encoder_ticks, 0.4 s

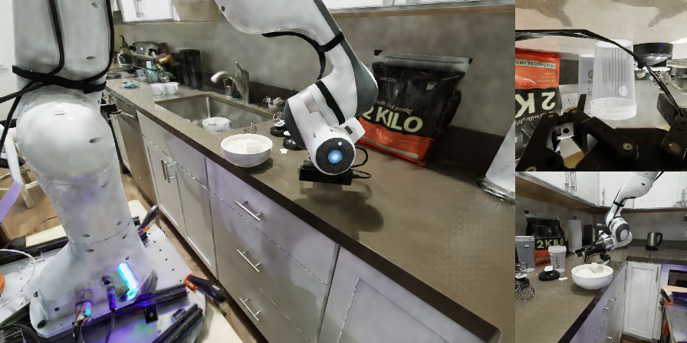R joints -1 17 -23 -133 109 111 -146, 614 -58 91, 75 61 -28, -63 78 0, 88. Camera -10 -486 380, 56 66 -49, 76 -64 1
2039,2244,1783,535,3286,3315,386,88

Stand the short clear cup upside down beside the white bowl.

2063,2300,1823,597,3348,3347,389,88
